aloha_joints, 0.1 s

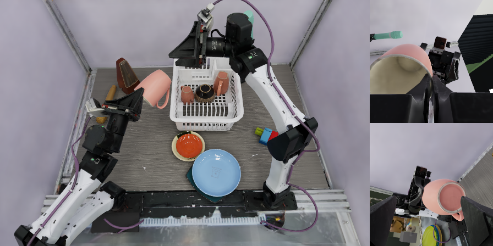R joints 27 107 121 -20 -54 54, 345 47 460, 15 99 -6, 51 -13 -85, 88. L joints -30 37 36 17 -14 -91, 257 164 408, 93 -26 26, -23 15 96, 5. Camera -176 16 958, 50 1 -87, -1 -100 -2
[-0.528, 0.642, 0.624, 0.300, -0.251, -1.582, 0.05, 0.473, 1.860, 2.107, -0.343, -0.938, 0.939, 0.99]

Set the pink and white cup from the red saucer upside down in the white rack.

[-0.501, 0.692, 0.621, 0.507, -0.244, -1.719, 0.00, 0.483, 1.880, 2.148, -0.329, -0.961, 0.932, 1.00]
